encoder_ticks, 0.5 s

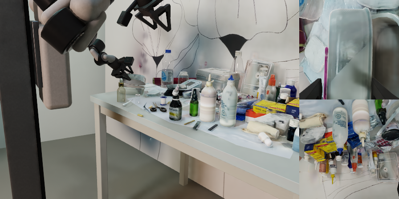R joints 51 82 115 -136 24 -66 -92, 281 -253 369, 57 1 -82, 2 100 3, 89. L joints -2 89 -31 -132 20 28 15, 427 322 98, 77 3 -63, -54 -50 -68, 43. Camera -205 -1116 401, 45 85 -27, 89 -46 1
2623,2976,3357,503,2327,1295,1002,89,2022,3061,1696,549,2277,2366,2220,43

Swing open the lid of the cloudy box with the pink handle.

2623,2976,3357,503,2327,1295,1002,89,1982,3077,1726,593,2375,2326,2064,30
